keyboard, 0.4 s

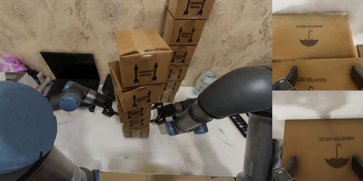R 84 668 413, -90 44 1, -2 -1 -100, 88. L -96 604 423, 82 57 -2, 2 0 100, 87. Camera 745, 0 72 69, 100 0 0

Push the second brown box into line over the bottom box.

R> a1 L> d18 w8
